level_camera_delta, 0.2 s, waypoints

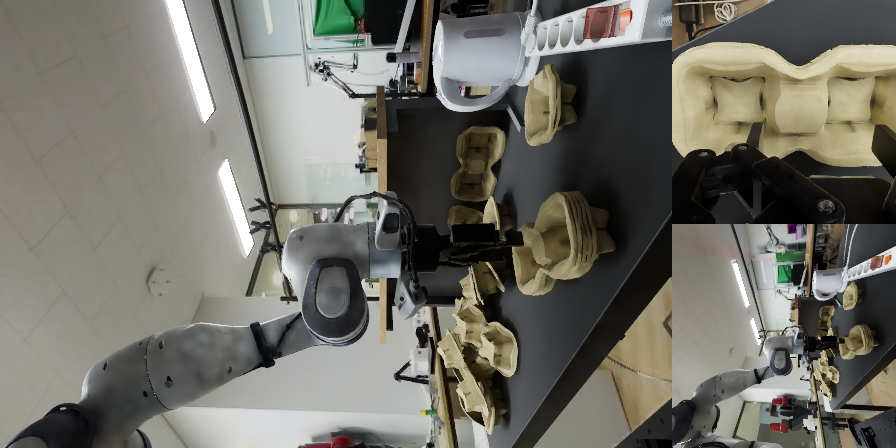R 624 200 -40, 5 100 -1, 97 -4 23, 82. Camera 298, 99 -11 -13, 11 99 0

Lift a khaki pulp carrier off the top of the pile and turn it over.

R549479555507516485501
